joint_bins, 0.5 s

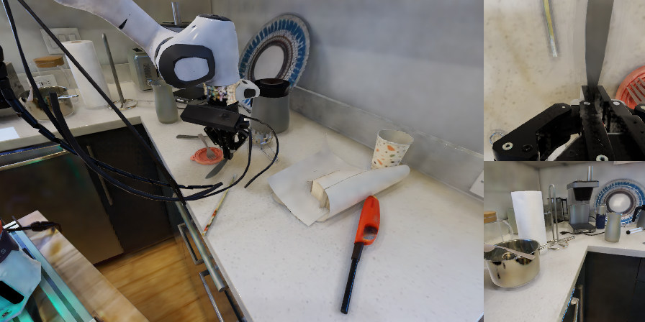R joints -11 8 -14 -126 9 139 -41, 523 -227 45, 9 2 -100, -17 99 0, 10. Camera 67 -597 405, 68 48 -55, 57 -82 0

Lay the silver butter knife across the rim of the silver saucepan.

127 126 129 129 128 126 127 0
